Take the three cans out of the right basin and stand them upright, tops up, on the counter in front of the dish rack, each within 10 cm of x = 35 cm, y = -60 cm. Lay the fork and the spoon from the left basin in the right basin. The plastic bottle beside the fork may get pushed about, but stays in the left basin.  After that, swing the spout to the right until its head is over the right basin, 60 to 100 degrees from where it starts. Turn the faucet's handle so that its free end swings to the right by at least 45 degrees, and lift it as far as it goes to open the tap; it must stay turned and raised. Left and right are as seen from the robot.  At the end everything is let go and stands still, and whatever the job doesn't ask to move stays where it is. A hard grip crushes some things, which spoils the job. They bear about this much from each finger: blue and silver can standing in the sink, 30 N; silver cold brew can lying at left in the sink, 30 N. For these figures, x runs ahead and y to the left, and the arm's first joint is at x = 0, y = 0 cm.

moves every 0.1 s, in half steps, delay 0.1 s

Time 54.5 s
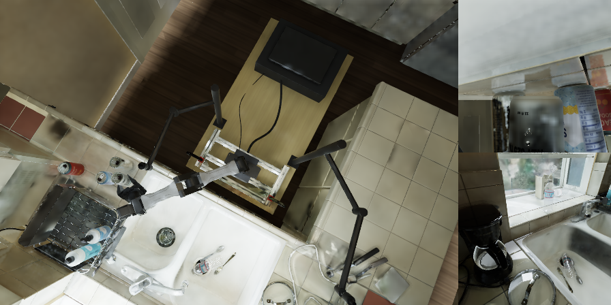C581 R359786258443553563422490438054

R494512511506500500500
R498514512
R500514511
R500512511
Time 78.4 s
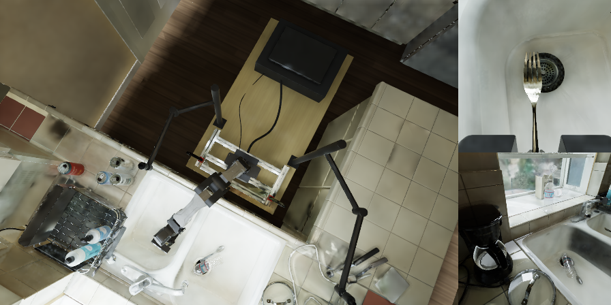C581 R424809197471587461417497556007

R469526518496486500493
R463526514492484503493
R456530515490484505493
R454538525490486503493
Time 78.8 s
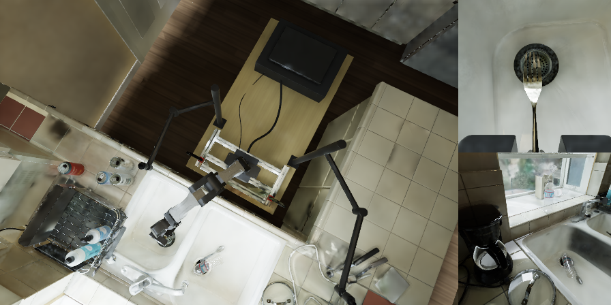C581 R419816202473588461416498554007

R456542526492486503493
R455538522492486505493
R454536519492484505493
R452534518489484506493
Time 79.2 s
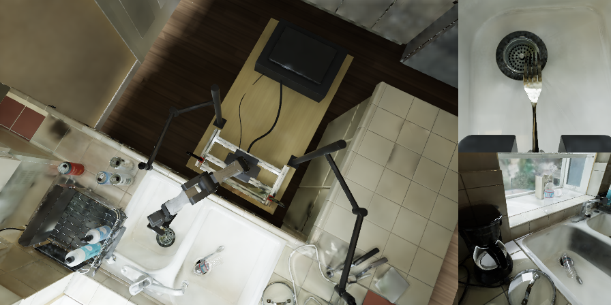C581 R413829211476588460414500552007

R449532517488486508493
R445532515488486508493
R446532514490486509493
R444528506489486511493
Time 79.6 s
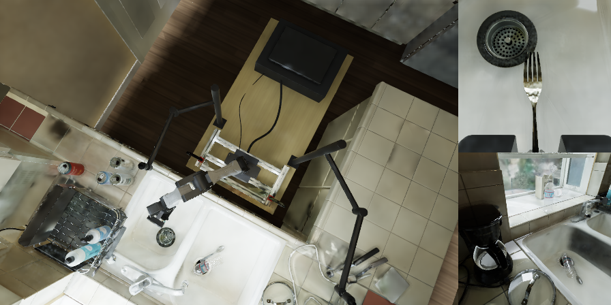C581 R409841219479589459413503550007

R443504493488488515493
R445494481487490517493
R446490473487490517493
R449492472488490515493
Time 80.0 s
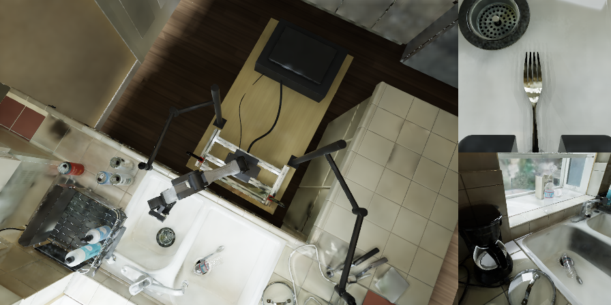C581 R407849222480588458412503548007

R454494476489492513493
R455484478489494513493
R454478474490494515493
R451474471490494515493
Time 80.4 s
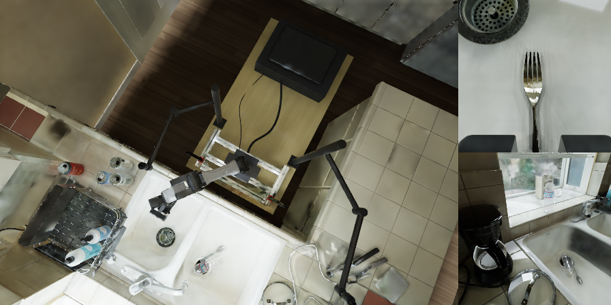C581 R407854223481588457412504547007

R454476470490494515493
R458482471491494514493
R462488475491494512493
R466490476492494510493
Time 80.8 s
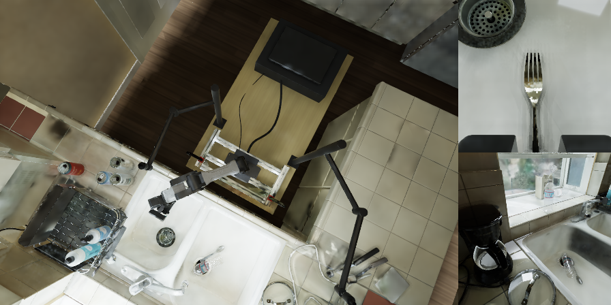C581 R405854222479587456412502547007

R470490478492496510493
R473490481495496509493
R475490482495496507493
R476488484495496507493
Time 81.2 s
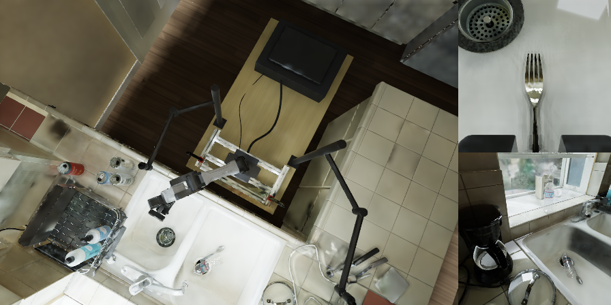C581 R404854221478586455411501546007

R476488484495496507493
R478488485495496507493
R478488485495496507493
R482490487496496505493
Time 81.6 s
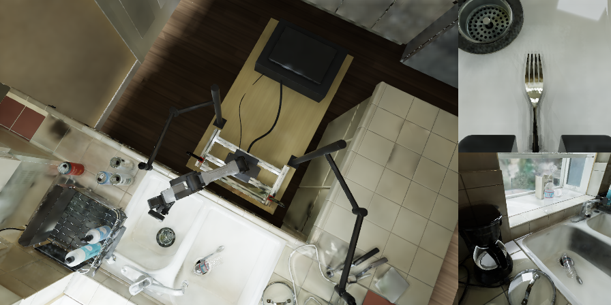C581 R403854221477586454411501546007

R485490488496498505493
R488490491
R492490493
R492490493
